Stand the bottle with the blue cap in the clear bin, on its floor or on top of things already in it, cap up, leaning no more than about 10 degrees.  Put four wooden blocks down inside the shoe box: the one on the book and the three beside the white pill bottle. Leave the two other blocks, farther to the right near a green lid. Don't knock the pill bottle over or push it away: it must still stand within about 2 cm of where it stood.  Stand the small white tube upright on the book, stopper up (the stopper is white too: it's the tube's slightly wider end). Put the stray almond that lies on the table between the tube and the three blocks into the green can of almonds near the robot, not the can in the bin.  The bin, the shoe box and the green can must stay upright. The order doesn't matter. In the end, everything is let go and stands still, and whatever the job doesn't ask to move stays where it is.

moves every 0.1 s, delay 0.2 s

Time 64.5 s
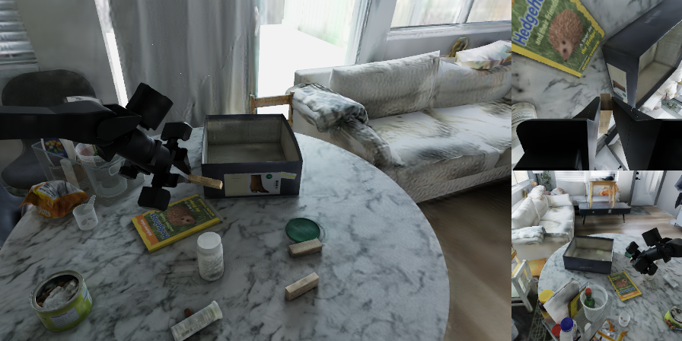C534 R464609396545575549522438575011

R498483522515512508490
R498481523515511509490
R498482523515511509490
R498482523515510509490
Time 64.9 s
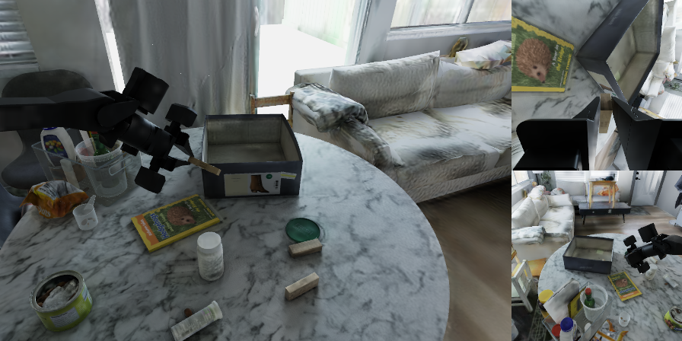C534 R464602406546569555541428556011

R498483522515510510490
R498483522515510510490
R498483522515510510490
R498484523515509511490
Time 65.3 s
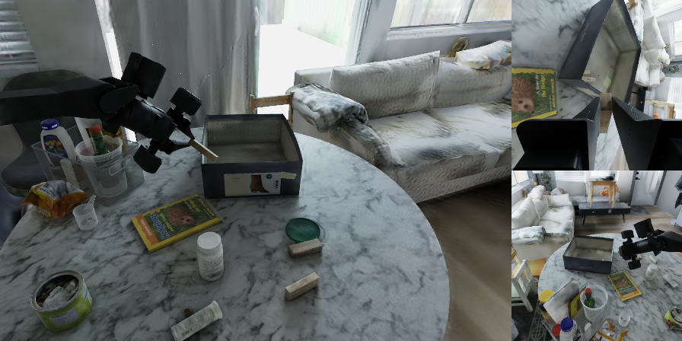C534 R463595416547563562559426531011

R498483523515509511490
R498483522514509511490
R498484523514508512490
R498486521512506510490
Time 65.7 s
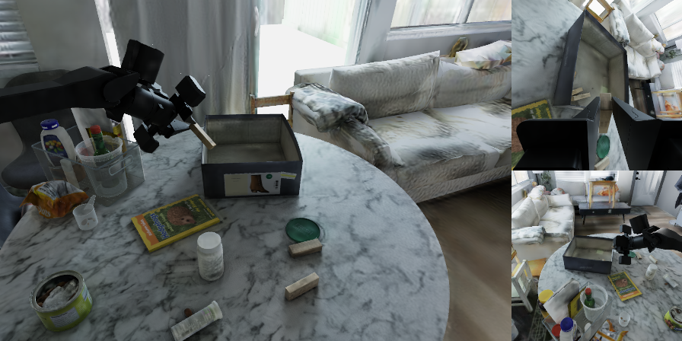C534 R462589424547558567571431510011

R498488518510506508490
R498493510506503504490
R499497504
hold
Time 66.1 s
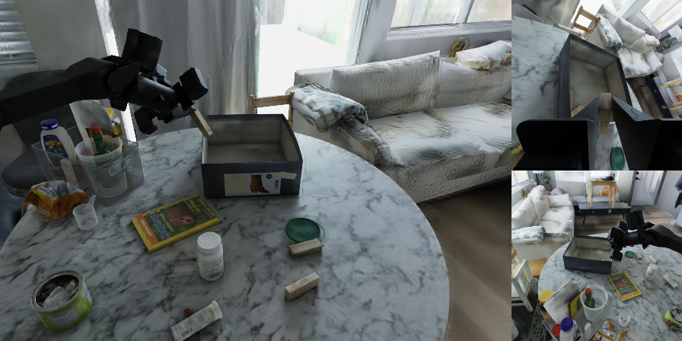C534 R461583433546553571580441492011

hold
hold
hold
hold
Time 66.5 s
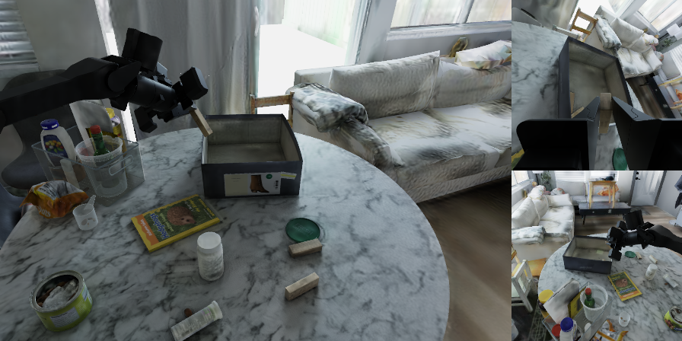C534 R462584433546553571580440492011

hold
R502502500500501502490
R506509503502504505490
R511518506506508510490
R516529509509511514490
R518535510511513517490
R520539510512515519490
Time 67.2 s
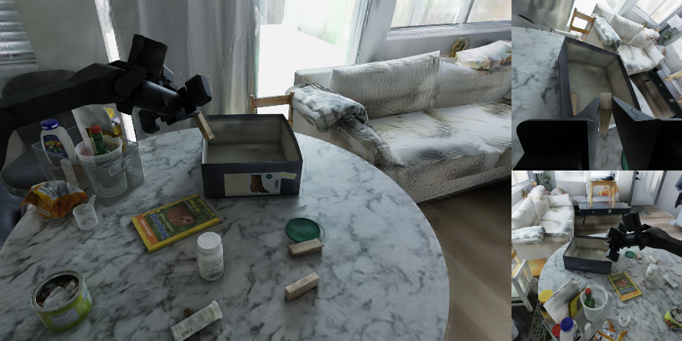C534 R464588435547554570584448484011

R521541509513516520490
R520541508513516520490
R518539506513515518490
R514532505511513516490
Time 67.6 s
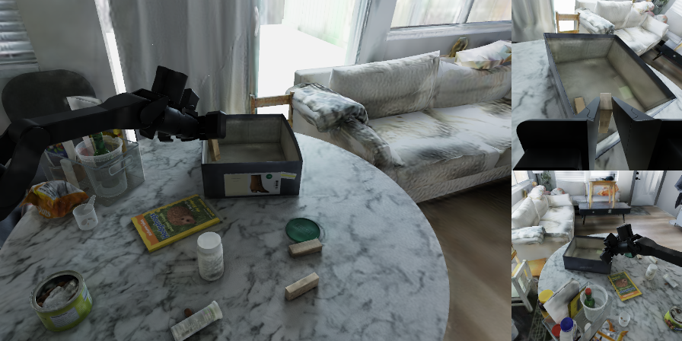C534 R473607438548555568587479455011

R511525503508510512490
R507516501505506508490
R503506501502503503490
hold
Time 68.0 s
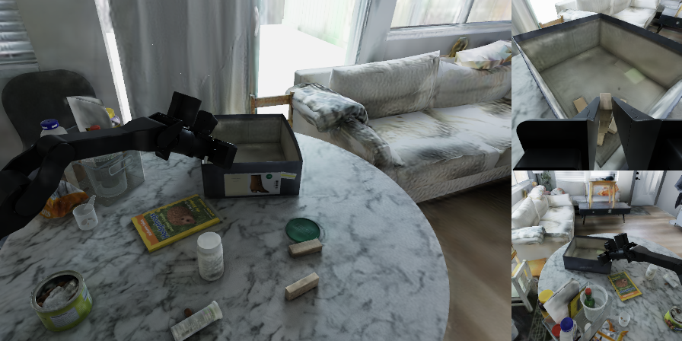C534 R478618439549556567581500441011

hold
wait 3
R500500500500500500516
R500499500500500500516
R498488495500500500515
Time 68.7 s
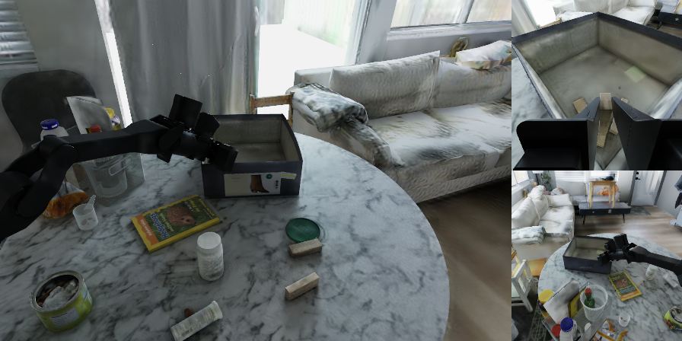C534 R478618440549556567580501440011

R497477489
R497482492
R499493497
R500502499
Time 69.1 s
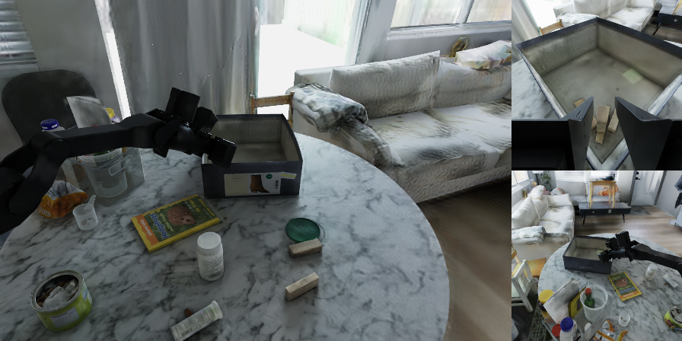C534 R478612437550555567580501440025

R499502500
hold
R498485485500501500521
R497468470500503500521
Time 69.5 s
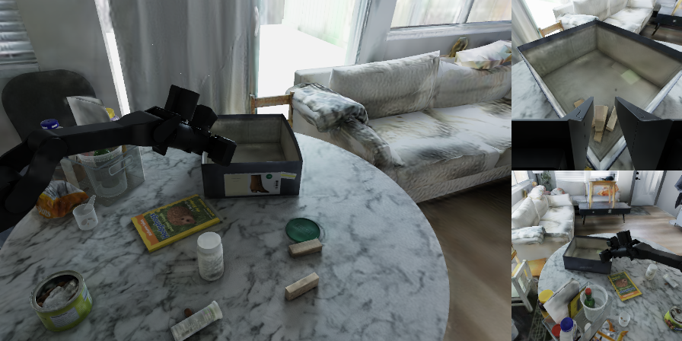C534 R478611437550556567580501440025

R497463461500504500509
R498463459500504500500
R499469456499505500500
R499469455500505500500
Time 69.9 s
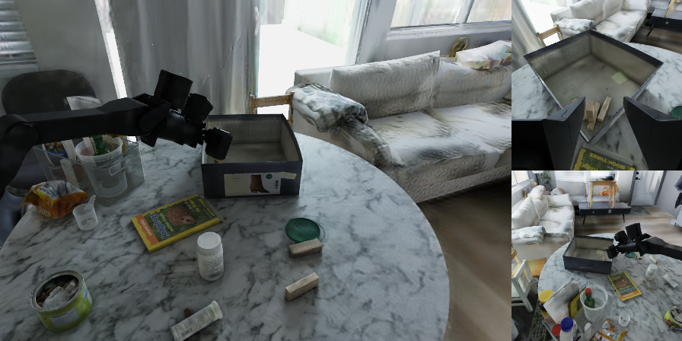C534 R477600426552555565578501437045

R499470455500505500500
R499471454500506500500
R499471453500506501500
R499471453500506501500
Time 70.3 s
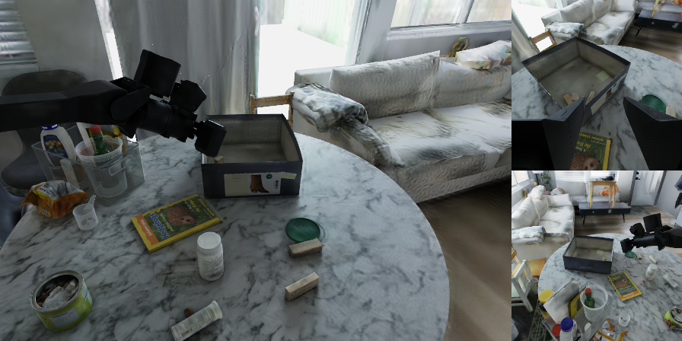C534 R477587408557555561573500432045

R499472453499507500500
R500472453499507500500
R499471454500507500500
R500470454500508500500
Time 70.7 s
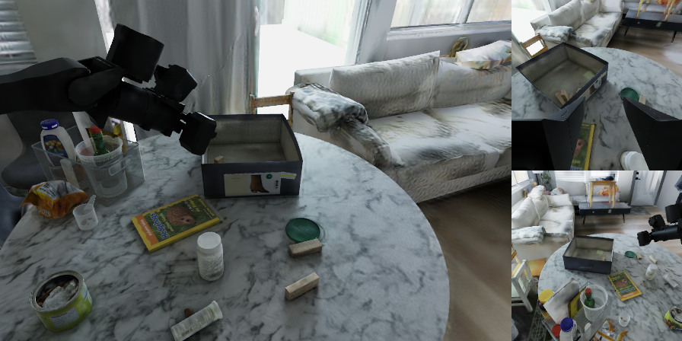C534 R477574390562556556567501425045

R499474462500507500500
R499479469500505500500
R499488484
R499496495
